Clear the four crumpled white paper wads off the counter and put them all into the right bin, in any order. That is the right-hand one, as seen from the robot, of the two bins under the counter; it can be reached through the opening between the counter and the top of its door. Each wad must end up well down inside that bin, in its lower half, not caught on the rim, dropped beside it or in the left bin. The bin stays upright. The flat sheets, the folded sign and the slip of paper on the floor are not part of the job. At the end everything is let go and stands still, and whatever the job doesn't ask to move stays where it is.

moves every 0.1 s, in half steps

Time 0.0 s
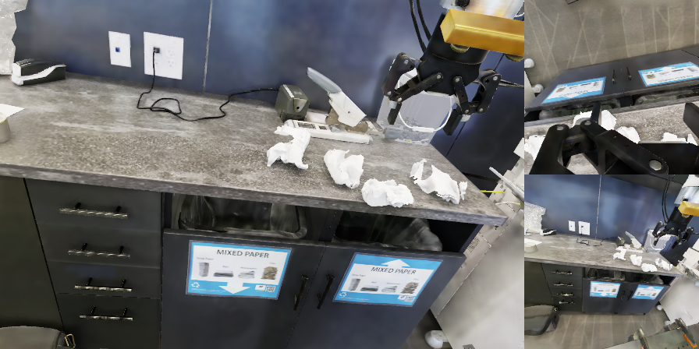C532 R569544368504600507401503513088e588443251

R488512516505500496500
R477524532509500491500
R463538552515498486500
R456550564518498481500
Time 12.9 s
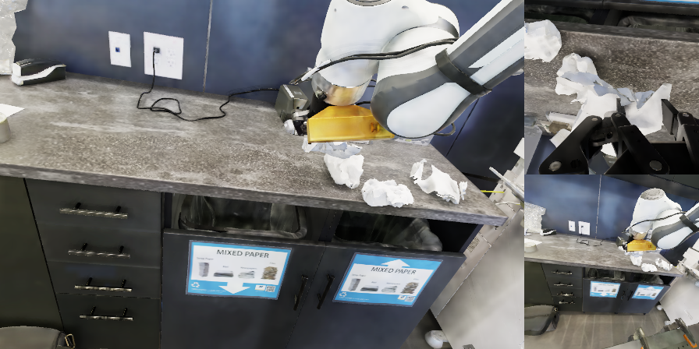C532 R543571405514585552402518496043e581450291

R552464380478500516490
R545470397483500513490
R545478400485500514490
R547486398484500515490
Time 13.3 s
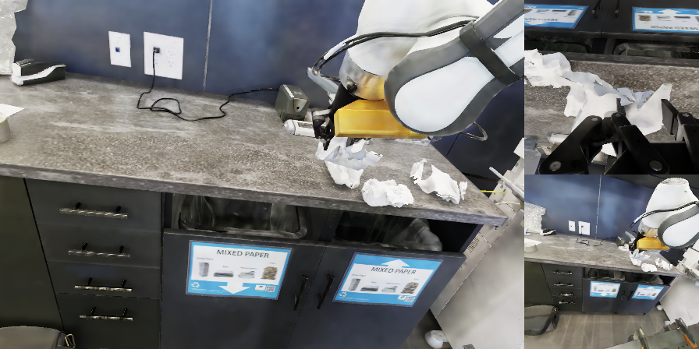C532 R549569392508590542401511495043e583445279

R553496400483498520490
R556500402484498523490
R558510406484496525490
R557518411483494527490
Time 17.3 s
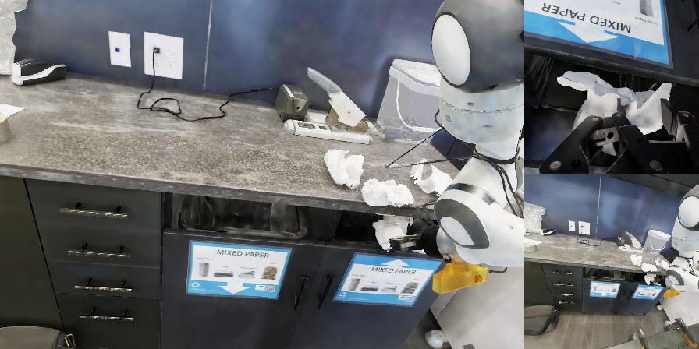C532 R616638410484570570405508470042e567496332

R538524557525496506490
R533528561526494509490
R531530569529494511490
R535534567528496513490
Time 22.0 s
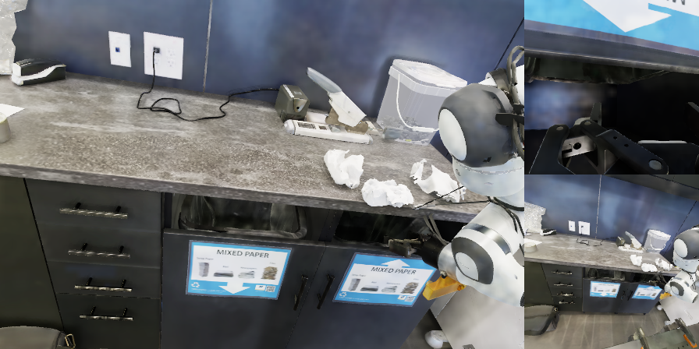C532 R624647424468544584407501464089e585517340

R487462409479498505500
R478450410474498501500
R472442408472498497500
R476452434478500499500
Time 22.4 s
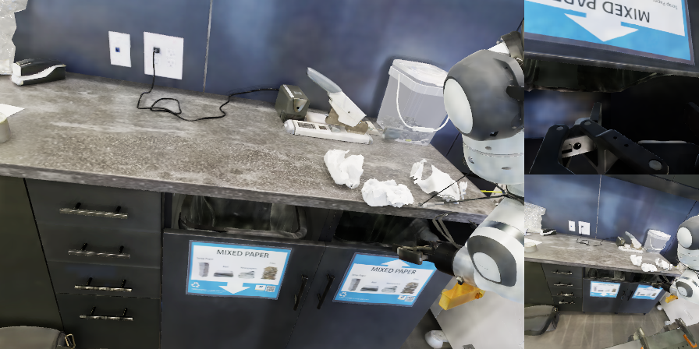C532 R623642412468553579407500463089e580508338

R474436430474498491500
R473420421467496484500e424386448
R469394421462494475500e411364426
R461370427462494470500
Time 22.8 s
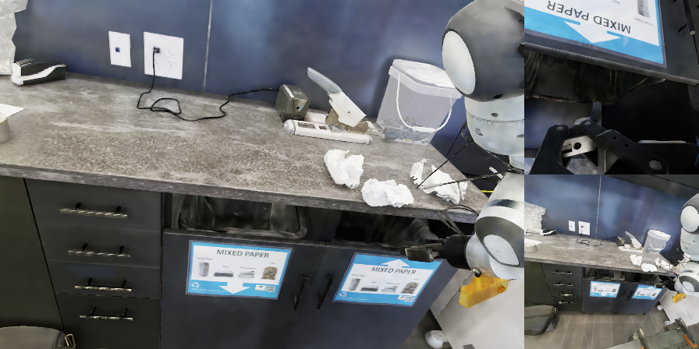C532 R620632401473568569409505460089e570494332

R451354445467492467500
R450346456470490466500
R449342471477490466500
R451340486483490465500
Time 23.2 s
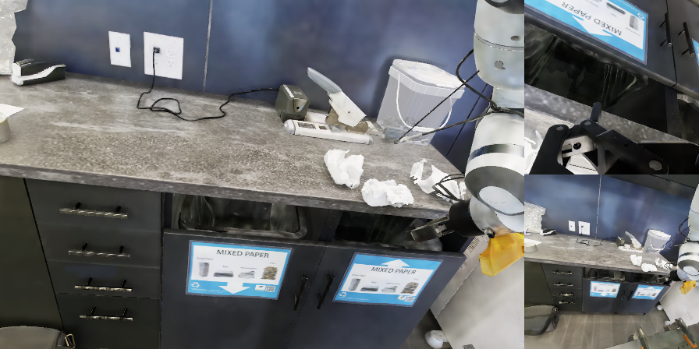C532 R613612394486582555414517453089e558474315

R446348506491490469500
R442354519497490470500
R446374527502492474500
R451388531505494476500
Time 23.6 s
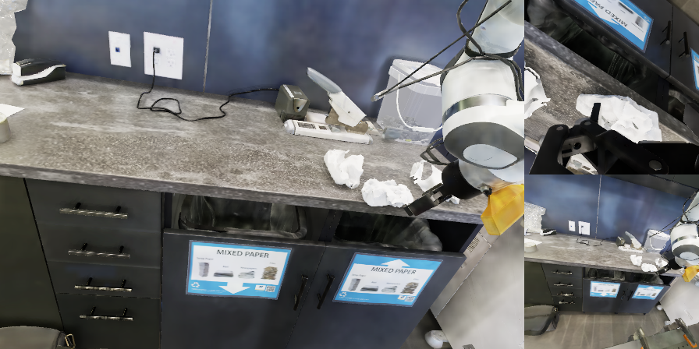C532 R604594395498586552421530447089e557461300

R463412527506498482500
R473426527506500485500
R490446525504502491500
R500458524505502496500e525482489
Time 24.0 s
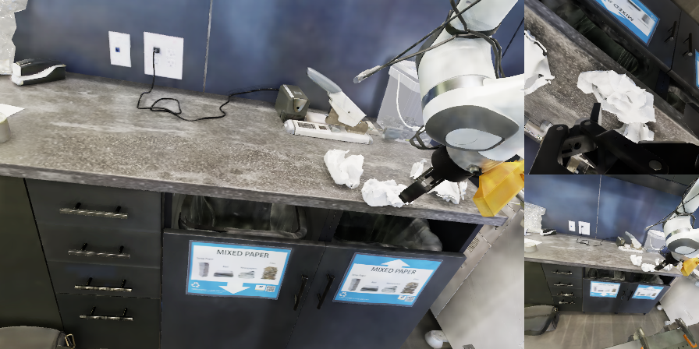C532 R599588395504585552424537446089e557457294

R505466524e525486496
R505470524
R504470525
R504470528
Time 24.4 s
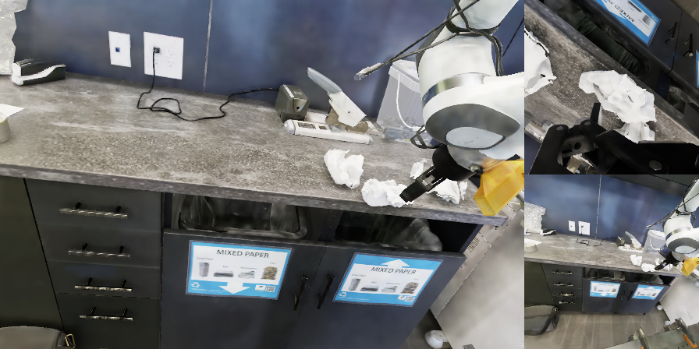C532 R600587395505585552424537447089e558457293

R503474527
R502478524
R500488517
R499496509
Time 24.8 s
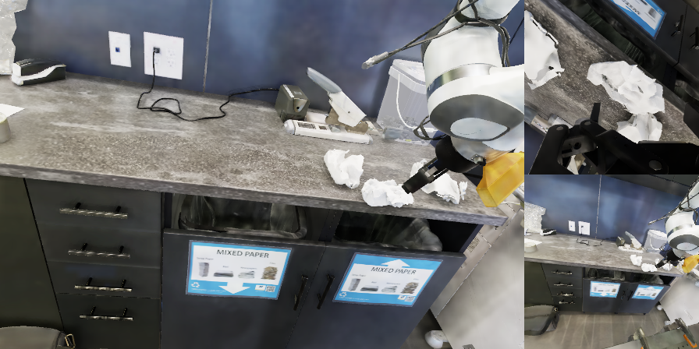C532 R600583398504584555423538448089e561455293

R496504502
R498506499
R500506497
R504504498
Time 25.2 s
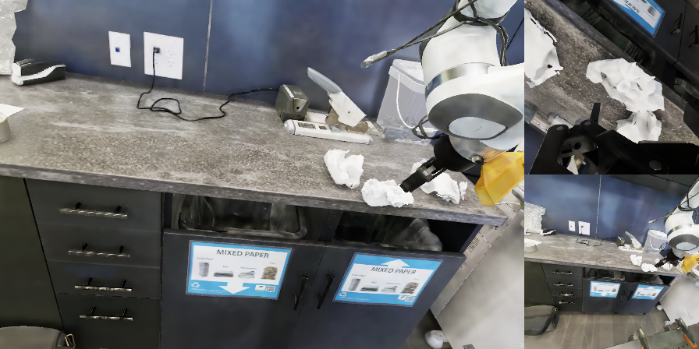C532 R600583399504584554423537448089e561455293

R504504498
R504504498
R504504498
R504504498
R504504498
R503504500
hold
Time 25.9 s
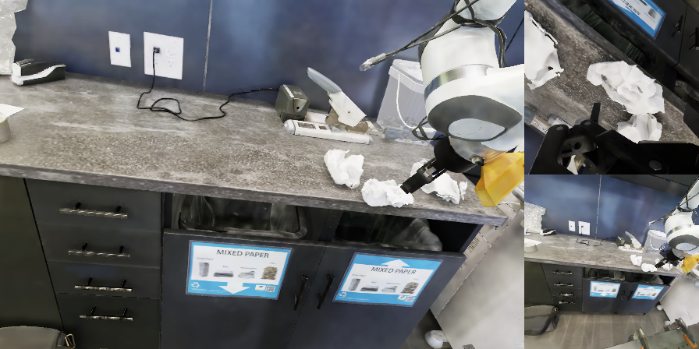C532 R600584398505584554424538448089e560456293

hold
hold
R496498502
R496498502
R498516513
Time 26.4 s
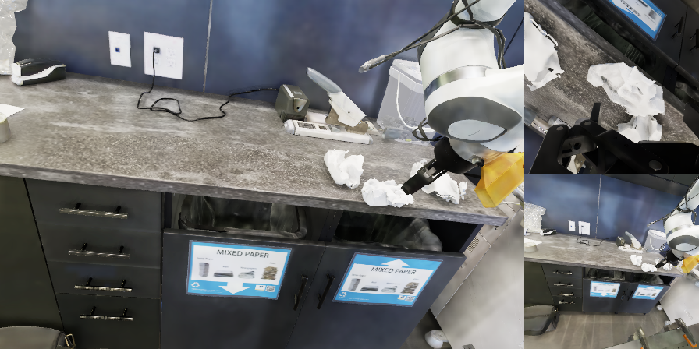C532 R600584398505584554424538448089e559456294

R498536526
R502560541
R509580553
R510568544
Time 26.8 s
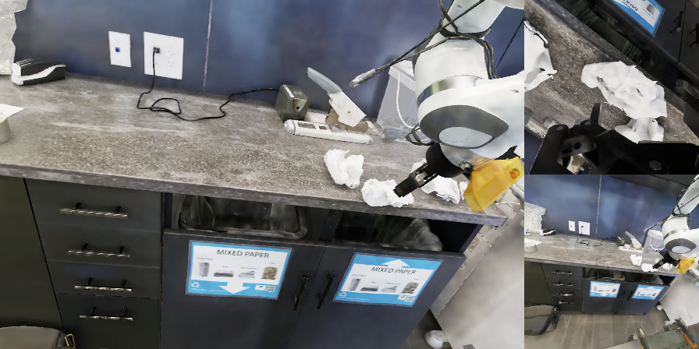C532 R599590402503584554423536448089e554462298

R514570545499498494500
R510570547
R507560545
R509552539
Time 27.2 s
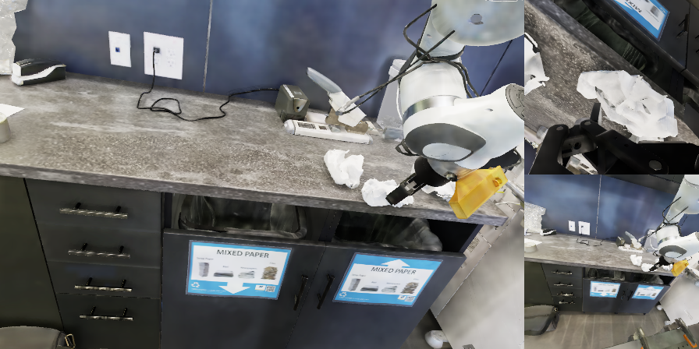C532 R600599407504585553424537447089e548471305

R507536527
R505524521
R501514516
R501510513
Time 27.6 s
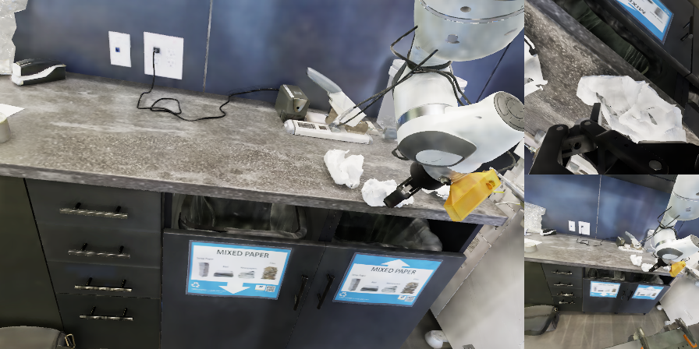C532 R601602409505585553425538446089e546475308

R500508510
R500508507
R500508507500502503460
R498508506500502503460
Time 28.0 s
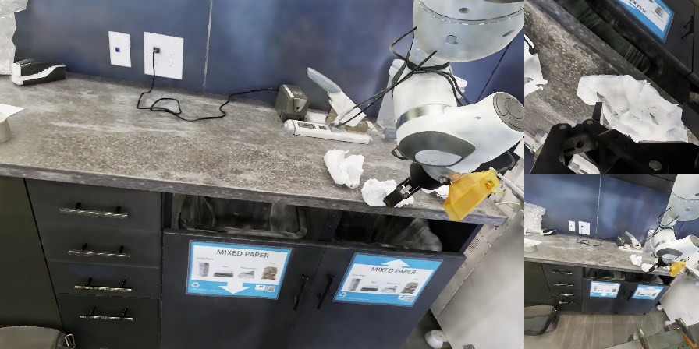C532 R601602410505585553424538447080e546475309

R501506506500502503460
R502504504502502501460
R502502501502500501460
R500500500500498500460
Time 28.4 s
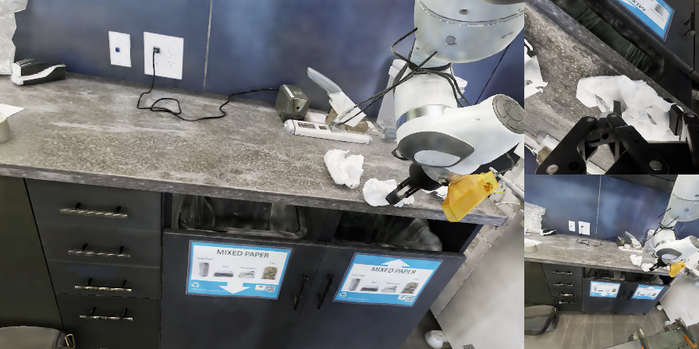C532 R601603410504584554423537448050e547475309

R498500499501498498460
R498500499501498498460
R498500499500498497460
hold
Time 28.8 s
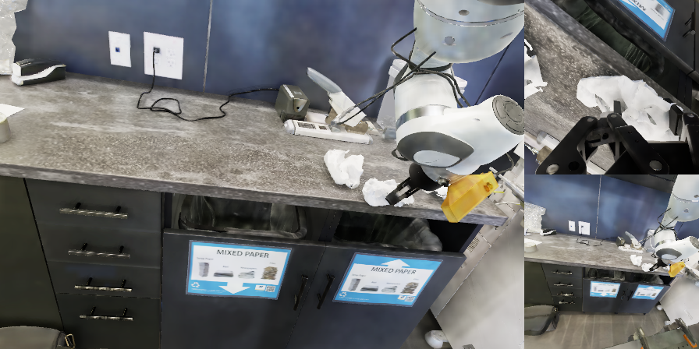C532 R601603410504584554423537448050e547476309

hold
hold
hold
R502482494
R504464491
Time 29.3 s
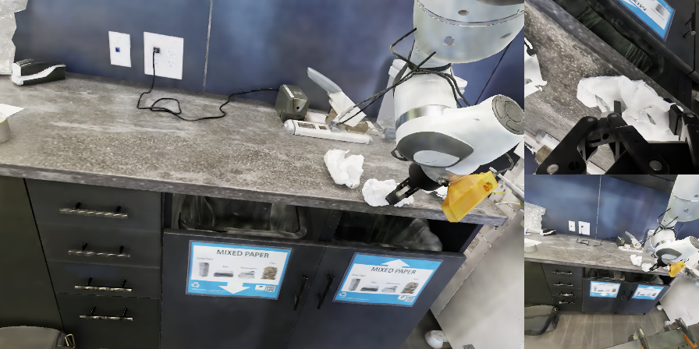C532 R601603411505584554424538447049e547475309

R508442486
R508420481
R506412477501502506490
R503412468500504510490
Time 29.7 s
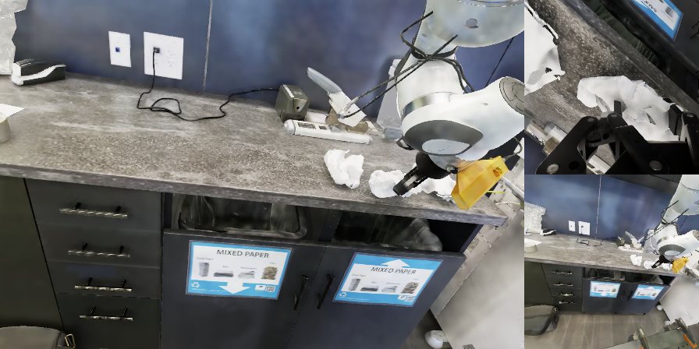C532 R604594412507584554426541446049e549471307

R497436466500504510490
R495460466497504510490
R492480470499504509490
R493490473497504508490
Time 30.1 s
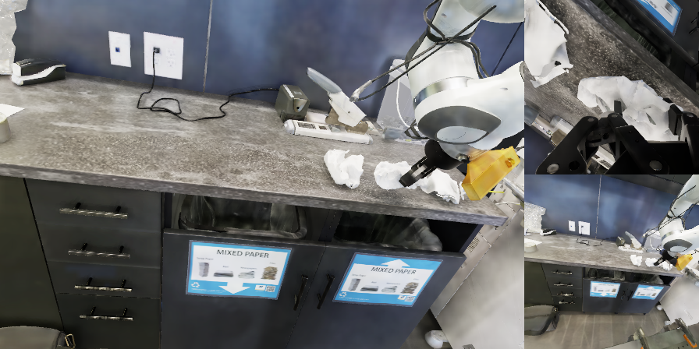C532 R604589410505584555425540447049e553465303

R495492476496504505490
R495492479496504505490
R495490484
R497490488
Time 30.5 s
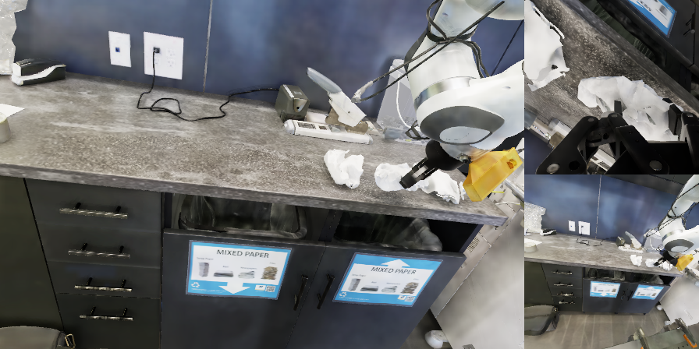C532 R603588408505584553424538447048e554464302

R499492494
R501496498
hold
hold
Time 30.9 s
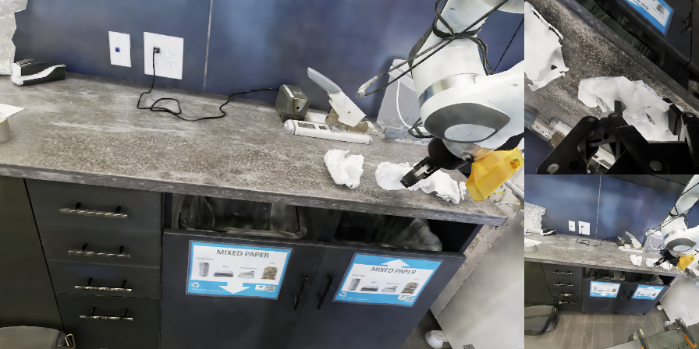C532 R603587407504584553423537447048e555462301

R502504504
R502504504
R502504504
R502504504
R502504504
R502504504
R502504504
R502504504
R502504504
R502502504
R500502503
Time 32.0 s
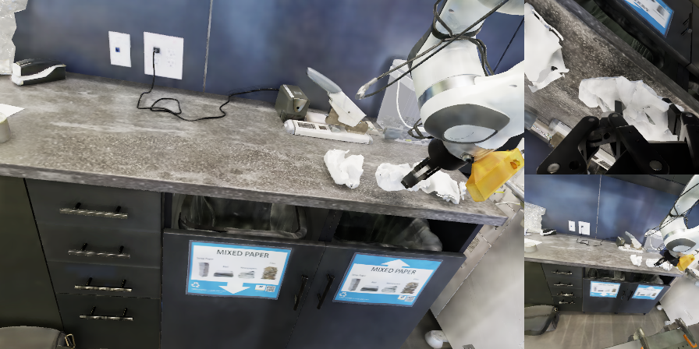C532 R603588407504585553424537447047e555463301

R499500504
R499500504
hold
hold
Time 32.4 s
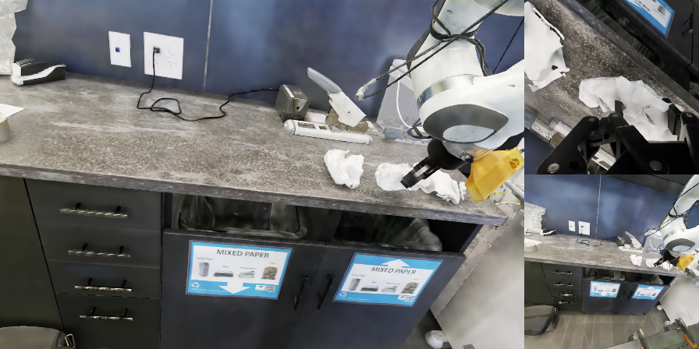C532 R603588407505585553424537447047e555463301

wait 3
R511504478499504504490
R520508458500506507490
R529516432499512509490
R534522411496514509490
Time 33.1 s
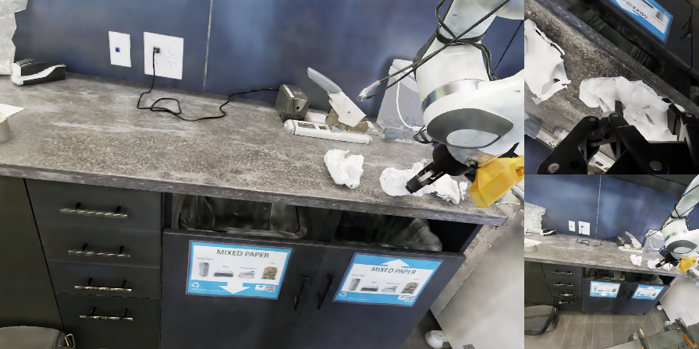C532 R607590403506585552420536451047e555463301

R532520407496514509490
R527530411496514509490
R524540416496514509490
R521550419494514508490
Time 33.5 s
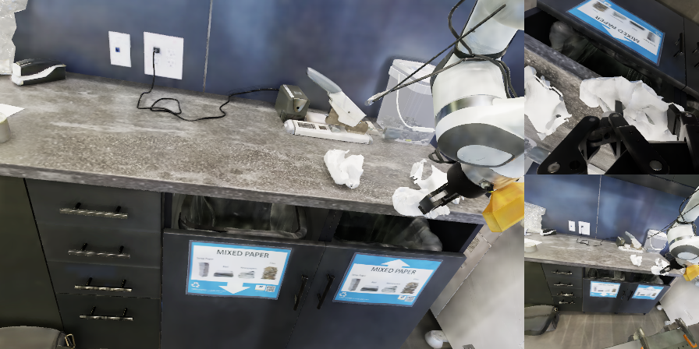C532 R612596392509587548414531459047e556463301

R527564436495514506490
R531578451496514505490
R535588461498514503490
R530568475498508499490
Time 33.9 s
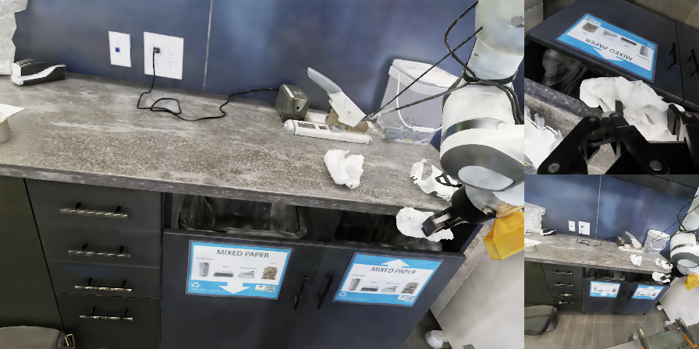C532 R616606384508589546410526466046e554467306

R535568486501504498490
R538570498506504499490
R545578506510504500490
R541558505507502497490
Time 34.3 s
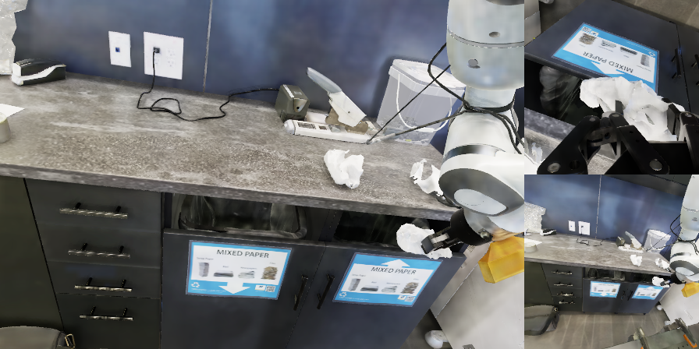C532 R620617382508588547407524470046e551476313

R547560514511498498490
R548560525516494502490
R554568531522494504490
R563568543527490507490
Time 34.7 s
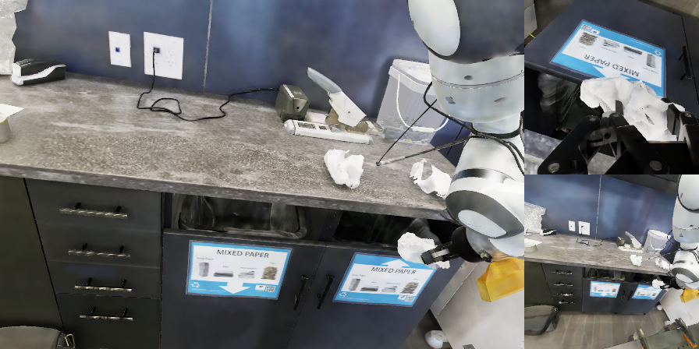C532 R625627385504585553407522472046e551487321

R565566554533486509490
R556550553528486506490
R549538565531482508490e547586554
R541530579533478512490e554586551
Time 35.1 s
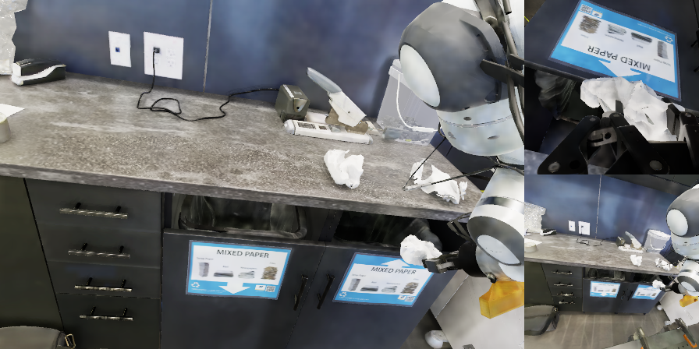C532 R632635392492576565407517469046e559499330

R528518567527482507490
R524518572529482508490
R516518583532482511490
R511510570527486507490
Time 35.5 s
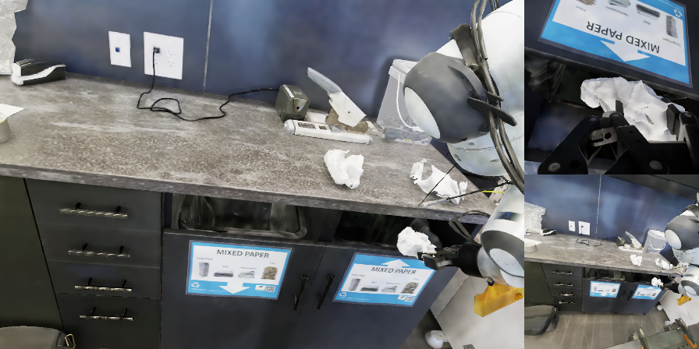C532 R633639402480566573408513463046e567508336

R511510574530486509490
R509508580532486513490
R502508593536486519490
R501512597538486520490
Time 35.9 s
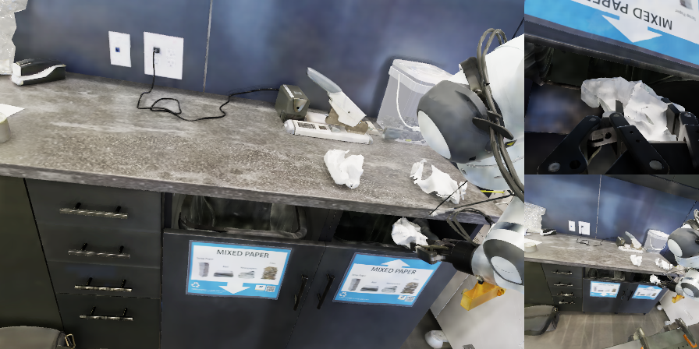C532 R633640413469552580409507460045e576516339

R499514600536490519490
R497514596533492516490
R493512584528494513490
R492510573523496509490e556542501
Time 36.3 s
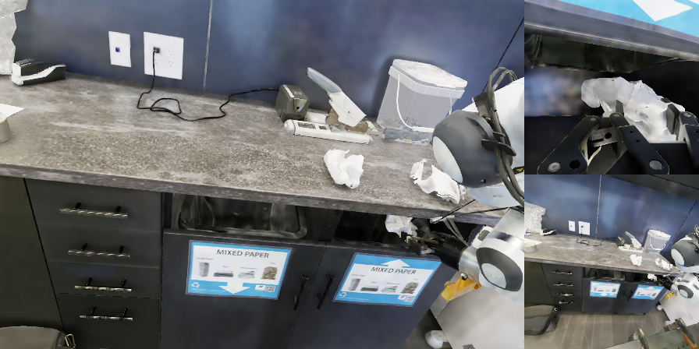C532 R631642425461537585410503457045e586525340

R491508560517498507490e550530499
R494502553515500503490
R500500544513500499490
R501504536510500497490
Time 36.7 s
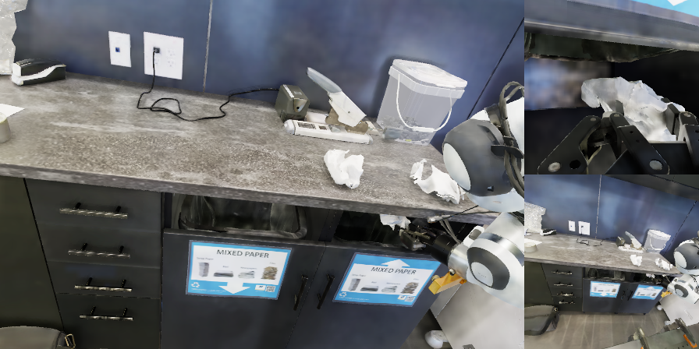C532 R629642433459529587410501457045e592528340

R502506524508500496490e526506499
R502508521506502495490e526506499
R502508518506502495490
R502506518506500495490
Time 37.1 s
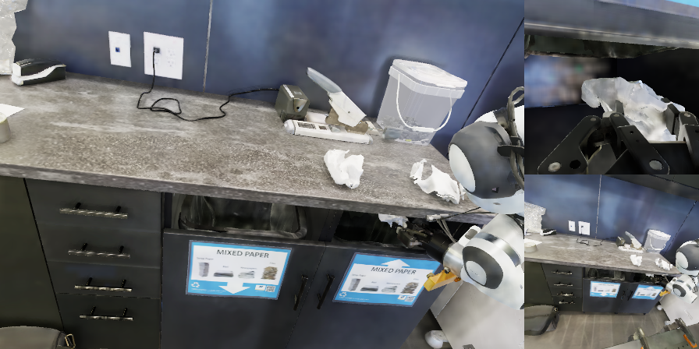C532 R629643436460526588409500459045e595529340

R499506519505498494490
R499508514503498492490
R500510510503498492490
R499510504501498491490e516498499
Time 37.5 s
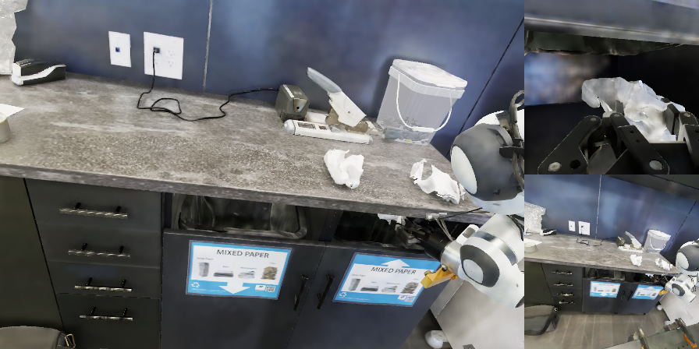C532 R629643438460524588409499458045e596530340

R502510501501498491490e516496499
R502506501501498491490
R504502501501500491540
R502500501500500493540
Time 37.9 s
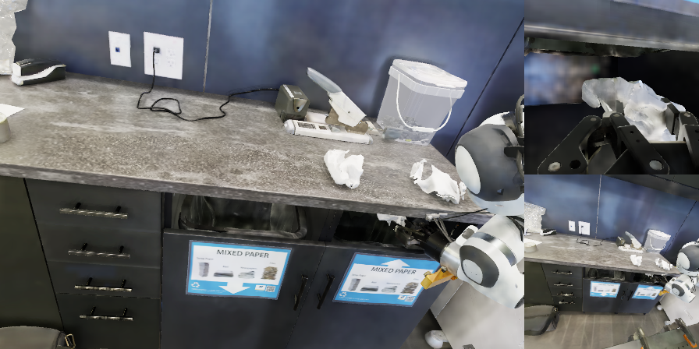C532 R629644438460525588409502458050e597530340

R497500500501500496540
R496498499500500497534
R498496499500500500525
R501494498500500500515
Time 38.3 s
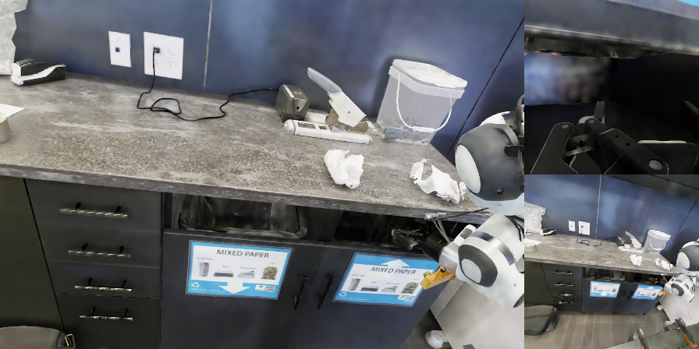C532 R629644438460525588409503458086e598530340

R501494498500500500506
R501496498
hold
hold
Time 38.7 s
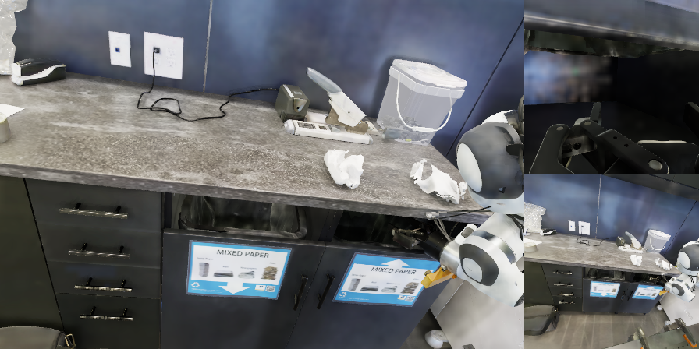C532 R629643438460525588409503458089e598530340

R498500496
R500500497
hold
hold
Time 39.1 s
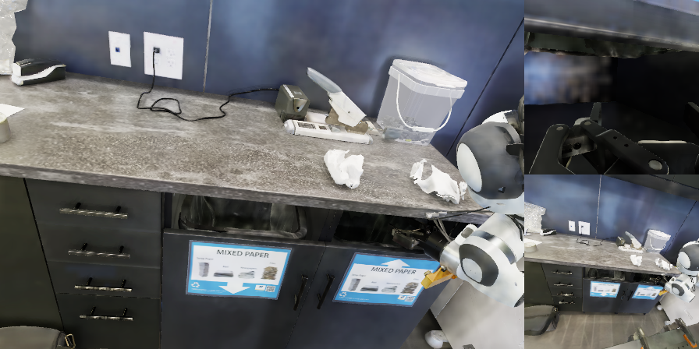C532 R629644438460525588409503458089e598530340

hold
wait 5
R504504474494502501500
R510506448489504505500
R518502424480508503500
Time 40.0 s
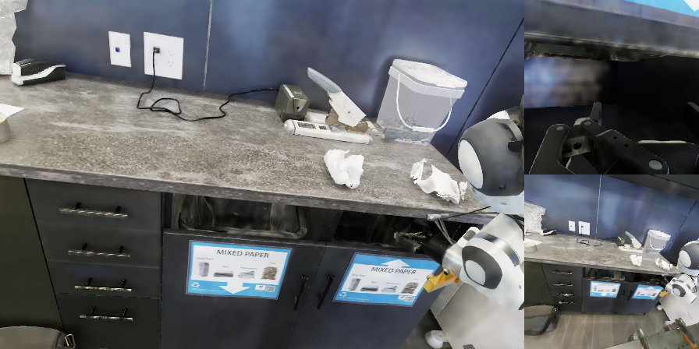C532 R630645434461528588409502459089e598528340

R520492411475510504500
R521482409472510504500
R523466410462512505500
R526456413458514504500
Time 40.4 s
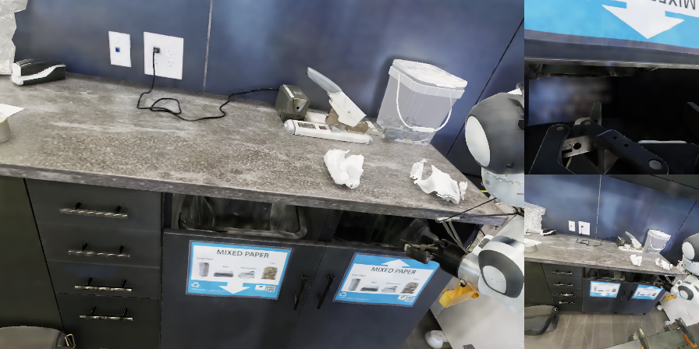C532 R633645421464540584407496462089e596519340

R521454434463512503500
R520442438462516502500
R523436438457518501500
R525424439451522499500
